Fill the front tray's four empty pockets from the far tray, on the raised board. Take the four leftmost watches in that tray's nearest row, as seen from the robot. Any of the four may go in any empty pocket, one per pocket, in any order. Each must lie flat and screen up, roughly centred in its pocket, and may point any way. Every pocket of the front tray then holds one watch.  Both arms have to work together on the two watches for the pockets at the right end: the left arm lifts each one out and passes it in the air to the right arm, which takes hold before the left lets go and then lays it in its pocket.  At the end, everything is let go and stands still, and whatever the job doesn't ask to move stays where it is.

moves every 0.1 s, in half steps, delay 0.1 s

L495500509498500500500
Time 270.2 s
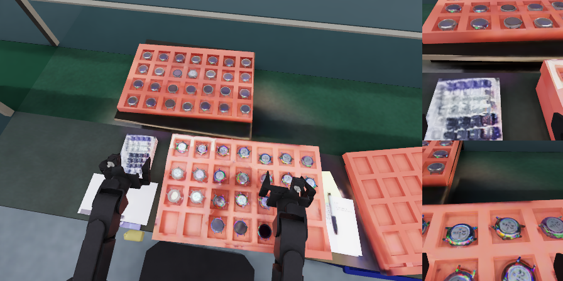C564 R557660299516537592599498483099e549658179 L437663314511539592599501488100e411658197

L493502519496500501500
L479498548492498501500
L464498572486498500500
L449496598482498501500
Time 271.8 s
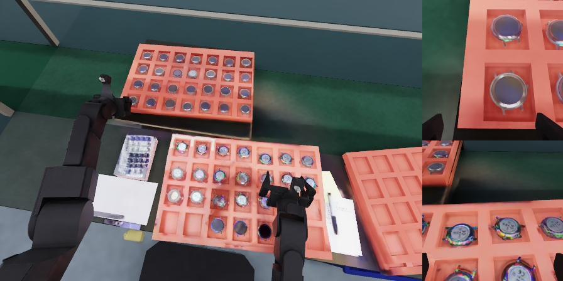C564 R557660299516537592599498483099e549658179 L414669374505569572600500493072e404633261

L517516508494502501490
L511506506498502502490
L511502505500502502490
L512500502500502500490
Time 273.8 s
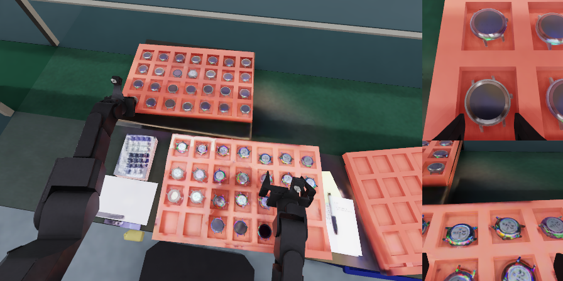C564 R557660299516537592599498483099e549658179 L419675377506570571600500491039e408630266

L498518498498498500507
L499512496498500500507
L502504502
L498504502
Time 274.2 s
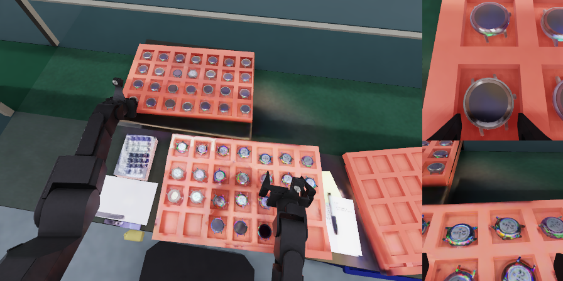C564 R557660299516537592599498483099e549658179 L419677377506570571600500492045e408628267

L499504506
L499504508
L501504510
L501504510
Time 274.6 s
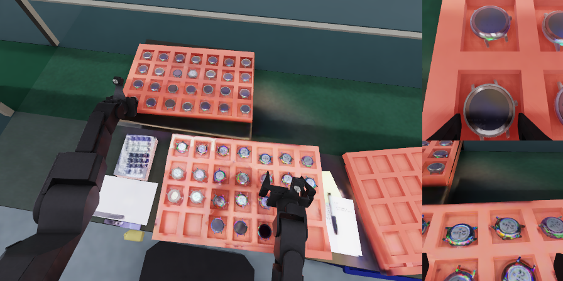C564 R557660299516537592599498483099e549658179 L419677379506570571600500492045e409626269

L501504510
L501504510
L501506506
L501506504
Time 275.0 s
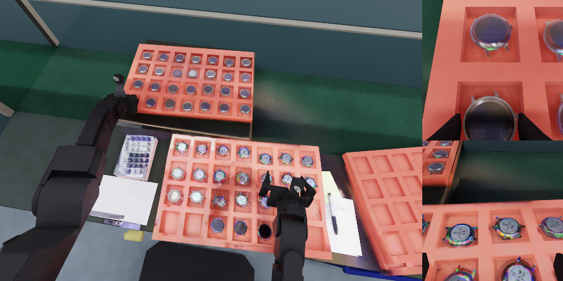C564 R557660299516537592599498483099e549658179 L419677381506570571600500492045e409622272

L500506500
L500504498
hold
hold
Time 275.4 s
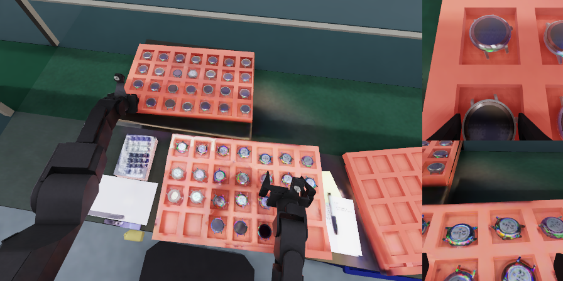C564 R557660299516537592599498483099e549658179 L419677382506570571600500492045e410621274

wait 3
L500506500
L498508500
L499510496498500500495
L499508496496500501495
R496498503503494495495 L499506496498500500490
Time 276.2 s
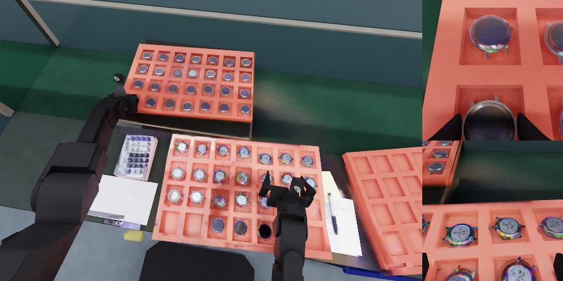C564 R557660299516537592599498483099e549658179 L419678382506570572600500492043e410620274

R492496503509486491495 L500506498498500500492
R487496506517472479490 L496496499498500500495
R483502507522462471490 L494488499498500500495
R482516501517458465490 L498462500502500500505
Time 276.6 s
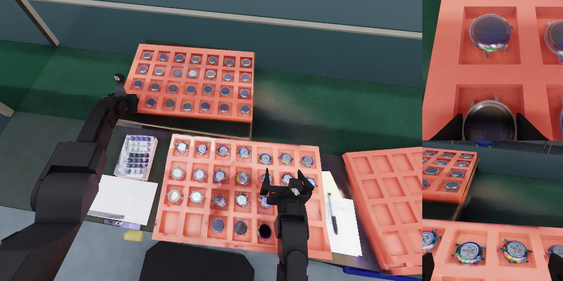C564 R554654302503519598599487500085e557655178 L420677382506571570600500491042e410621273

R480520501517456465490 L500442498504502499500
R480514505521456465490 L529444480509516495500
R483512508521458465490 L555452462513528492500
R482504515523456464490 L574464437513536492500
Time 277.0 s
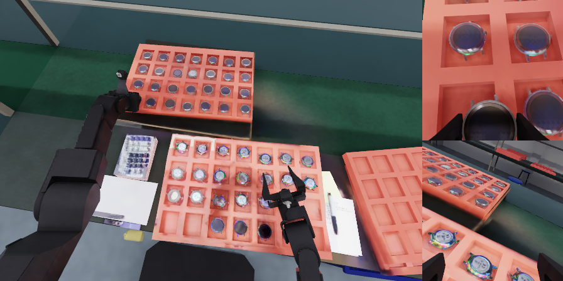C564 R548654301474504596589461526069e572649179 L428670377516571569598499479042e409628267

R482500517525456464490 L584466425511542490500
R486504514523458464490 L588458427513544490500
R484504514523458464490 L591452430515544492500
R484502514523458464490 L592458426513544492500
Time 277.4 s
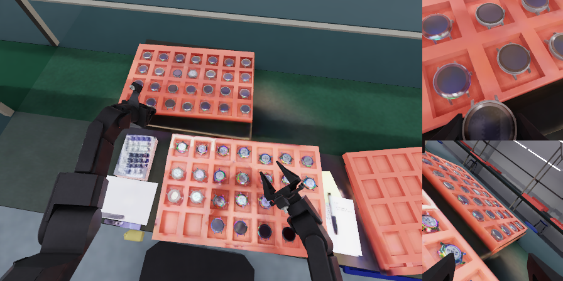C564 R543652303447495585568437538055e583643187 L445667363538567563588495452042e407637257

R484500516525458466490 L596468420511546492500
R486502514525458466490 L594470420509546493500
R488504516523458464490 L598470419509546493500
R490502516523458464492 L600470421509546493500
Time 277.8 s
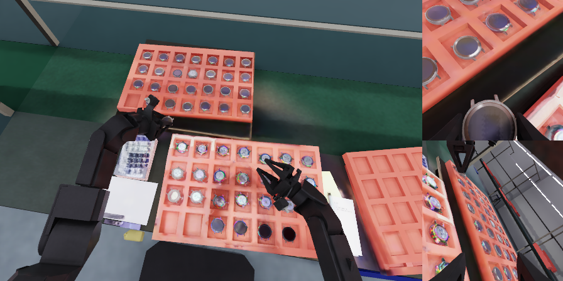C564 R536651304418496558532414540036e591635202 L466662345563561548564495423042e407641252

R490498518525460466500 L605472416507548491500
R488500516527460466500 L603474416507548491500
R488502514525460466500 L601474417507546491500
R486500516525460466500 L601474417507546491500
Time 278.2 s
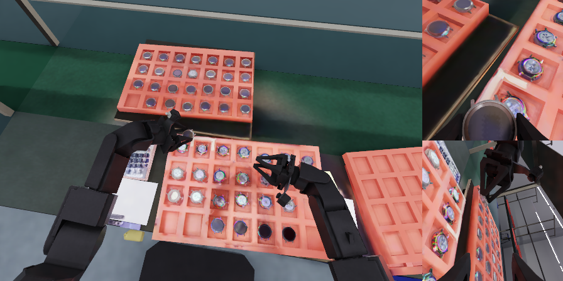C564 R533649305406506533503404527032e593629214 L484658330577557529538496407042e410642252

R482498519527458466500 L601470419509546491500
R466502519522464471500 L587470433507540491500
R444508518519470475500 L575466449507534491500
R434512507510480488500 L550474469505522495500
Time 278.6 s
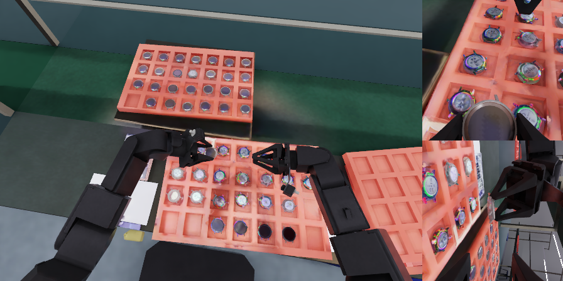C564 R530649308404526510475403505032e593622227 L503655314585552505507498400042e416642254

R444512506502492498500e482492533 L533484479501514496500
R470514502e495488519 L517488490501508496500
R486508500 L510490497
R497500505 L506488501
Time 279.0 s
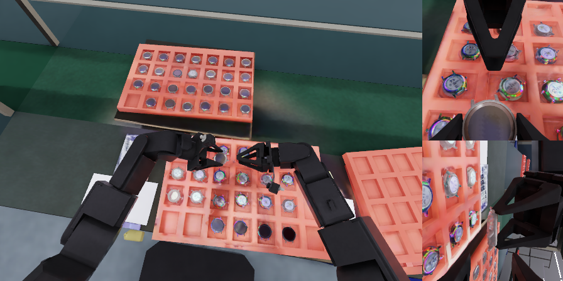C564 R520652308404529504471404501032e590621233 L509654309586551498498500400042e419641256

R499500504 L504490501
L502490502
L500490502
L502490502
L500490502
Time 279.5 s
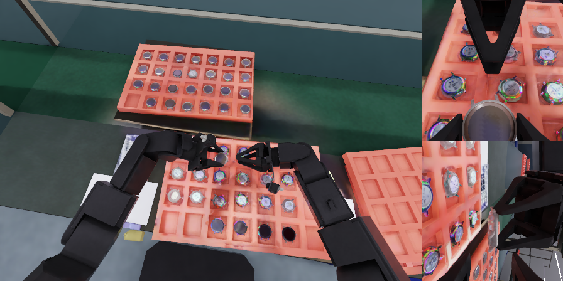C564 R520652308404529504471404501032e590621233 L509654309586551498498500400042e420641256

L500492502
L500492502
L500494502
L500496500
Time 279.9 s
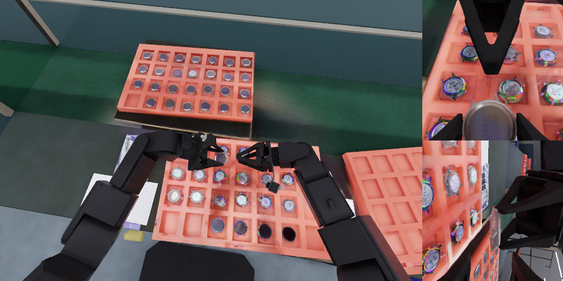C564 R520652308404529504471404501032e590621233 L509653309586551498498500400042e420641256

hold
hold
hold
hold
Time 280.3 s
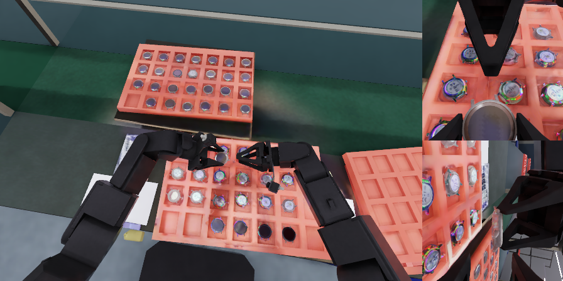C564 R520652309404529504471404501032e589621233 L510653309586550498497500400042e420641257

R492500501
R484500500
R470502500
R457502498
R453502497
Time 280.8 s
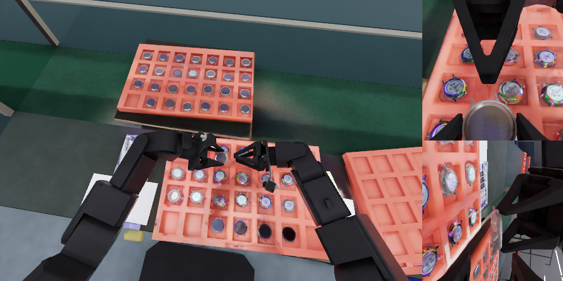C564 R517652310404528505472404502032e588622234 L510653309586550498497500400042e420641257

R457500496
R469498494502496500495e494498511
R479498493500496500495e499494506
R489494494500498500490
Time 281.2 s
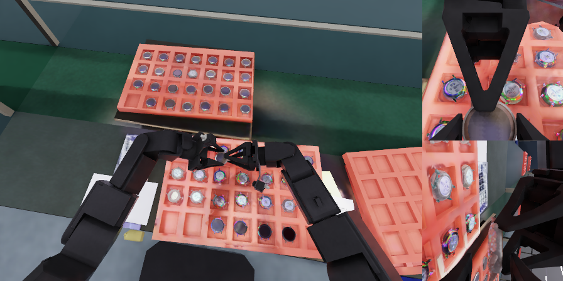C564 R511654310404529504471404503027e586622236 L510653309586550498497500400042e420641257

R495494497502498500490
R495494495502498500490
R497494496502498500491
R497494494502498500493
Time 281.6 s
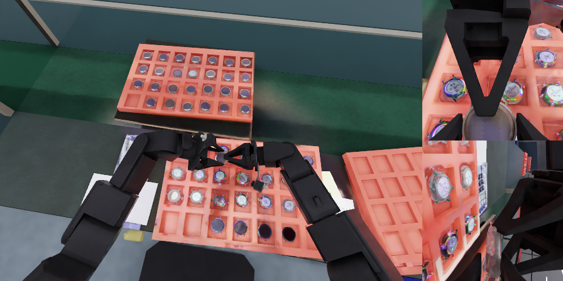C564 R510653310404529505471404502011e586622237 L510653309586550498497500400042e420641257

R497496496502498500495
R497496494
R497496496
R497496496500498500505
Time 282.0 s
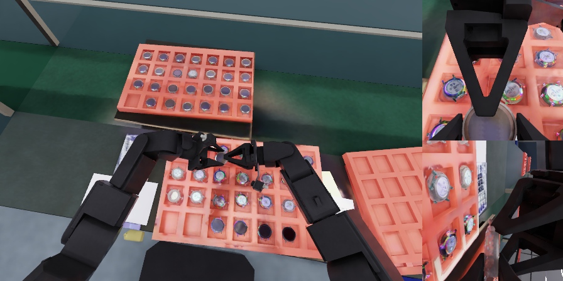C564 R510653310404529505471404502010e586622237 L510653309586550498497500400042e420641257

R497496496
R497496496
R497496496
R498498498
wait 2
L500502502498502500514
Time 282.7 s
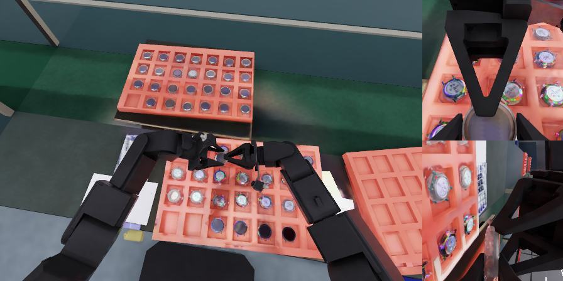C564 R510653310404529505471404502010e586622237 L510652309587550498497501400042e420641257

L500502502498502500512
L499502504500500502508
R505506505
R517504504 L489494508
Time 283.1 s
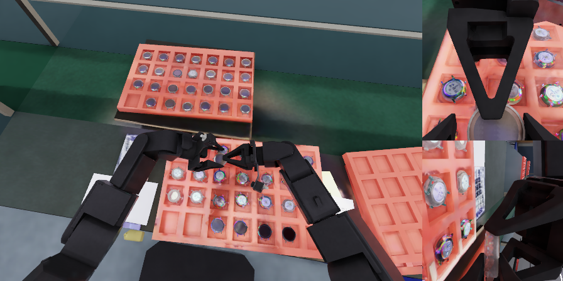C564 R509652309404529503471404501010e586622237 L510652309587550497497500400053e420641257

R529500504 L480488513
R558494498498512498500 L452486533498488500500
R582490492498518498500 L421492554497474505500
R613498472495536493500 L389508574497452508500
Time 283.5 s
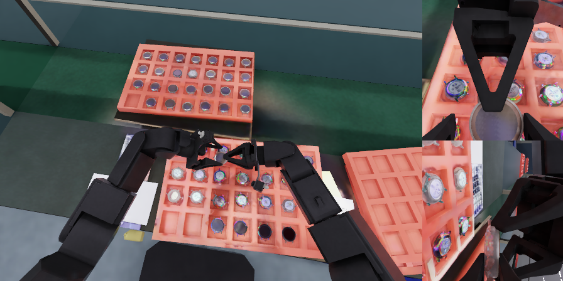C564 R514649309404528506472404501010e590621232 L505650313586551501503498400054e416641256

R617514455489556492500 L376520580495438509500
R597518431489556492500 L384534563493438509500
R583508433491554493500 L387532561491438509500
R578496438493552493500 L384520567493438507500
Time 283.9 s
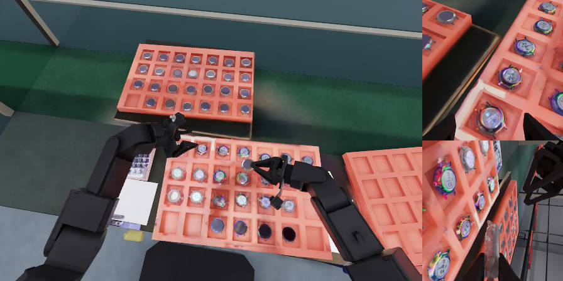C564 R533654303415535539471407520010e602618214 L484655329576557532542495409054e409643250

R584500439493554491500 L383520569495438509500
R586504439491554491500 L382526567493436509495
R586506437489554492500 L388528563493438507495
R584504439490556489500 L390530562491438507490
